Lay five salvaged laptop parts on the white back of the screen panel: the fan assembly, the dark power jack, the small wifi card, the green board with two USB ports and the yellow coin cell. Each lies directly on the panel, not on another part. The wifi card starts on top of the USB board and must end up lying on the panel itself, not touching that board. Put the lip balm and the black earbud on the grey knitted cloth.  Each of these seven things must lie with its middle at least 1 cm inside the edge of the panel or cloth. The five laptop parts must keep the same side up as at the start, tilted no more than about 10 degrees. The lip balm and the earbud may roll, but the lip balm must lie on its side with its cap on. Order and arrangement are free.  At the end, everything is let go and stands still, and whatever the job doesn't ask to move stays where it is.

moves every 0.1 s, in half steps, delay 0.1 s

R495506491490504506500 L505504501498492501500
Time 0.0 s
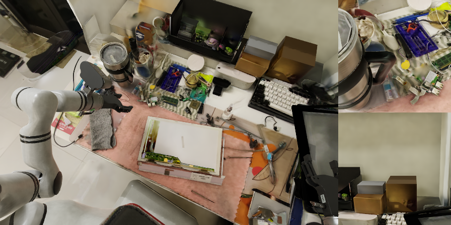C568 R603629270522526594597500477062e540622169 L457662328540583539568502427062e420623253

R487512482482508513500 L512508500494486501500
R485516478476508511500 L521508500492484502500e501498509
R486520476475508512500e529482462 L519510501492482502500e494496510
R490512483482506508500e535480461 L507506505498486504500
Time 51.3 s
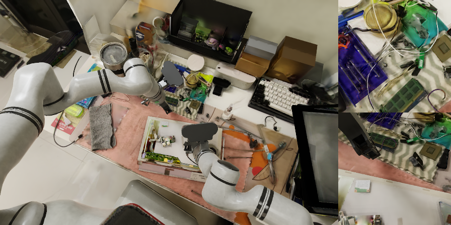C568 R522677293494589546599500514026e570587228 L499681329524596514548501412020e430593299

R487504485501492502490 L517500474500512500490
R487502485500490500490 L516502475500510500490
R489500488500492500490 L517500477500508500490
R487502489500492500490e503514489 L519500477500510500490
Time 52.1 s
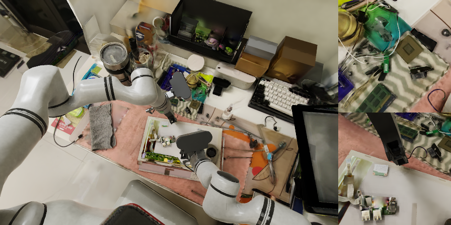C568 R518679287489588545597499524026e572589225 L505681319526596510535500406020e433594299

R486502487500494500490 L518498478500510500490
R488502491 L513500486500506500490
R492504493501496502490 L513500486502506499490
R492506493501494502490e502514487 L513502486502508499490
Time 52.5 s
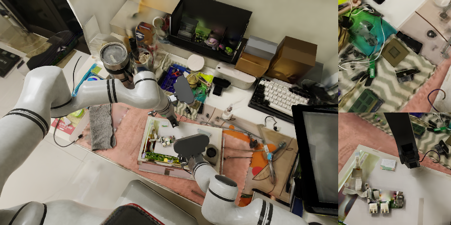C568 R516680285488588545596499528026e572590225 L507681316526596509531501405020e434594298

R492506493 L513502483499508498490
R493504495498498501490 L513502486499506498490
R493504495 L513502486500506500490
R494502497500496500490 L513502486
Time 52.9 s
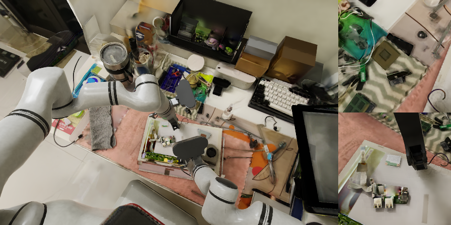C568 R515681283486589544595500530026e572592223 L508682313527596507527500404020e435595298

R494502497 L510500490500506500490
R495502499e500514488 L507500492
R496504500e499518487 L506502494e503510494
R495506499 L506506494
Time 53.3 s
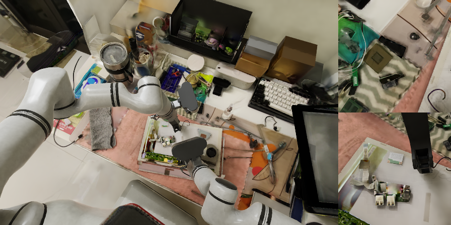C568 R515682283486589544595499532026e571593222 L510682311527596507524500403020e436595298

R497506499 L504510495
R496506500 L502510496
R496508500 L502508496
R495508499 L504508495
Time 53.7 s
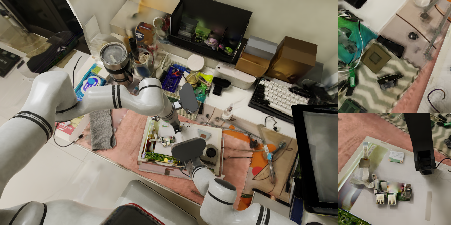C568 R514683283486589544595499531026e571595221 L510684311526596507524500403020e436597297

R496506498 L504510495
R495506499 L504510495
R496506500e497514488 L504508495
R496508500e497516488 L505508497
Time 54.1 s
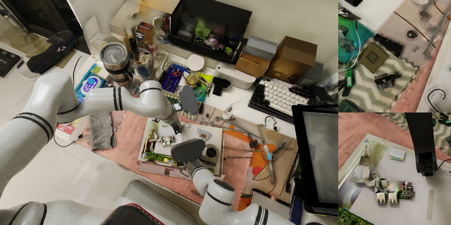C568 R514684282486588544595499532026e571596221 L510685310526596507524500403020e437597296

R497506499 L503508498499502498490
R497502499501500502514 L503504498499502498515
R497500499501500502511 L502502499500500500515
R497500499500500500508 L502500499500500500512
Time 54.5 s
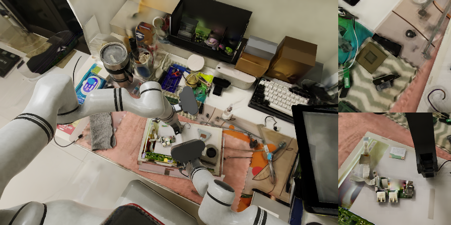C568 R514685282486588545595500531035e570598219 L510686310527596506523500403031e437598296

hold
R497498502
hold
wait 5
R506482499 L505484501502498499500
